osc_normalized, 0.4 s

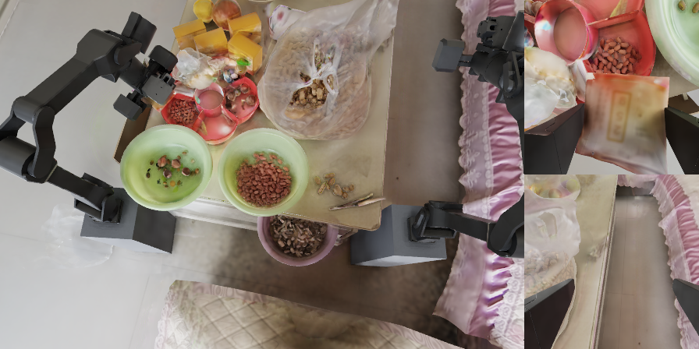R 358 -423 748, 79 -1 -62, -2 -100 -1, 86. L 293 297 590, 18 -13 -97, -82 52 -23, 64. Camera -164 9 1386, 30 1 -95, 6 -100 1

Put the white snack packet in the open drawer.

[0.000, 0.000, 0.000, 0.000, 0.000, 0.000, -1.00, 0.131, 0.507, -0.336, -0.233, 0.357, 0.346, -0.44]
